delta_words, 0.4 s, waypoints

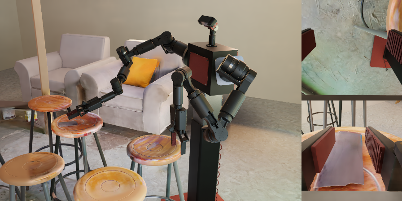R -526 789 1872, -87 35 -35, -39 -6 92, 41. L 131 732 1321, 3 100 -1, -38 2 93, 86. Camera 1605, 0 34 94, 100 0 0

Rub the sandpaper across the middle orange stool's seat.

R left 30 up 28 near 27 tipaway 5 cw 2 tipright 21 open 44 L right 0 tipaway 0
